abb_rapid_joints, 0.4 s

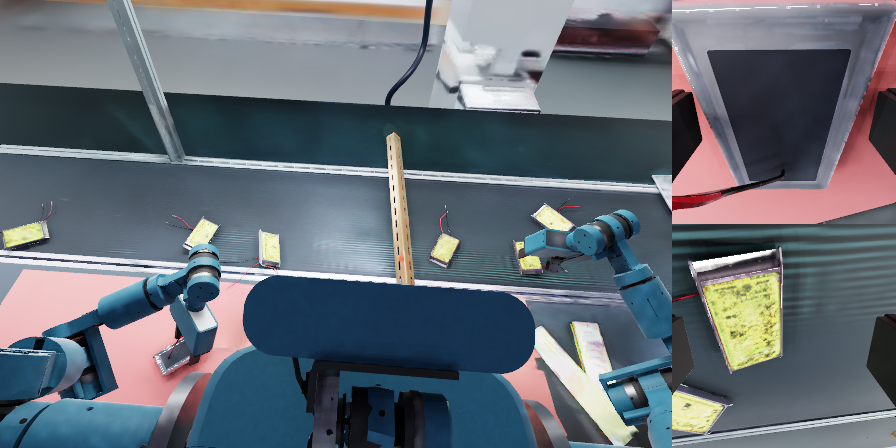R joints 138 -65 55 82 39 -89 30, 592 -467 89, 39 10 -91, 1 99 12, 72. L joints -111 -69 151 -119 -40 129 -25, 303 387 23, -24 29 -93, -76 -65 0, 72. Camera -63 23 953, 64 3 -77, 7 -100 2
T_ROB_R: MoveAbsJ [138.4,-64.9,55.2,82.2,39.1,-88.6,30.3], vmax, fine, tool0;
T_ROB_R: g_MoveTo 71.9;
T_ROB_L: MoveAbsJ [-111.0,-69.3,151.1,-118.5,-39.6,128.8,-24.6], vmax, fine, tool0;
T_ROB_L: g_MoveTo 71.8;

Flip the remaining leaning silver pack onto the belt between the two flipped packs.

T_ROB_R: MoveAbsJ [135.0,-66.7,64.0,86.4,44.3,-88.7,30.6], vmax, fine, tool0;
T_ROB_R: g_MoveTo 72.0;
T_ROB_L: MoveAbsJ [-109.8,-70.2,149.8,-118.4,-37.7,130.0,-23.3], vmax, fine, tool0;
T_ROB_L: g_MoveTo 47.3;
